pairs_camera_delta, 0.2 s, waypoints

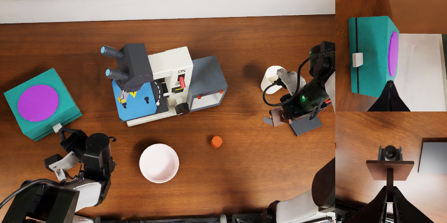R 341 9 789, -7 40 91, 93 -30 20, 8. L -302 58 807, -75 -50 43, -14 -51 -85, 0. Camera 888, 1 -37 -93

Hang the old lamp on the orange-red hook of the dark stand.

R: position x=+24 y=-14 z=-7 rotation rx=-1.5 ry=+2.7 rz=-3.3 grip=-8 | L: position x=+0 y=-2 z=-5 rotation rx=+1.9 ry=+0.0 rz=-0.7
